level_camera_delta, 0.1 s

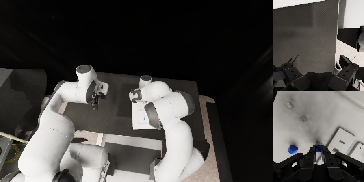R 79 1112 595, 0 100 0, 53 0 -85, 12. L -233 840 432, 1 100 -2, -9 -2 -100, 85. Camera 1156, 1 85 53, 100 -2 0

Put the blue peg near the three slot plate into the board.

R501501500500500499512
